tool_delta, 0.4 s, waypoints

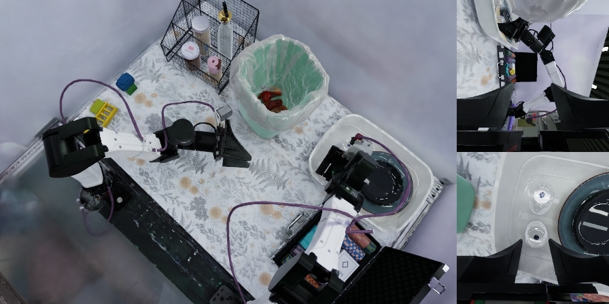R 343 895 169, 28 78 57, 89 2 -46, 62. L 48 757 170, 99 0 -11, 1 -100 1, 84. Camera 963, 0 97 24, 100 0 0

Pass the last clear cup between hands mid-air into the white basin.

R543501423499509499501 L500500500500500500501
